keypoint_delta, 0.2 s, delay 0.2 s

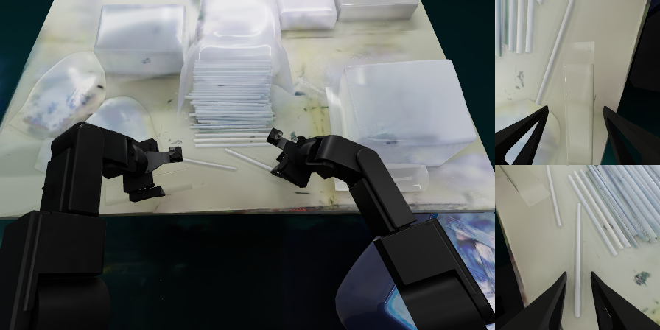R 86 635 299, -52 82 24, 41 0 91, 36. L -201 629 266, 25 96 13, 20 8 -98, 83. Camera 1280, 1 90 43, 100 -2 0

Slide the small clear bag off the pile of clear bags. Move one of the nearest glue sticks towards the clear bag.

R498506501503500505500500497 L500506499501498506501499495
